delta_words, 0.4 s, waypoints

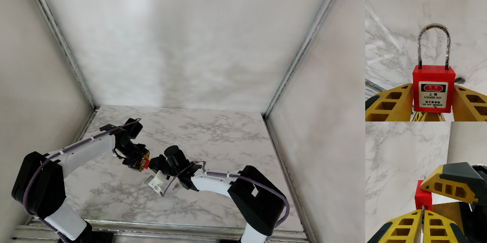R -126 698 372, -79 49 37, -50 -86 8, 2. L -156 713 386, 34 94 2, 34 -15 93, 38. Camera 825, 2 74 67, 100 -2 0

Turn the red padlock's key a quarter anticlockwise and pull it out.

R right 14 up 8 near 9 tipaway 5 ccw 3 tipright 3 close 2 L left 14 down 10 away 7 tipaway 2 ccw 1 tipleft 6 close 38
